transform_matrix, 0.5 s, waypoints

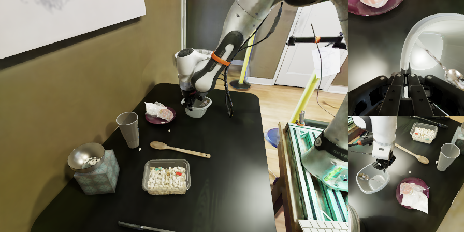R 576 -200 94, -3 -22 -97, -18 -96 23, 4. Camera 350 561 641, 32 -73 -60, -93 -38 -4
matrix: 0.984 -0.176 -0.028 0.576 -0.178 -0.958 -0.225 -0.200 0.013 0.226 -0.974 0.094; gripper: 0.004

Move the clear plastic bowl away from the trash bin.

matrix: 0.983 -0.180 -0.044 0.578 -0.185 -0.954 -0.237 -0.097 0.000 0.241 -0.971 0.106; gripper: 0.000
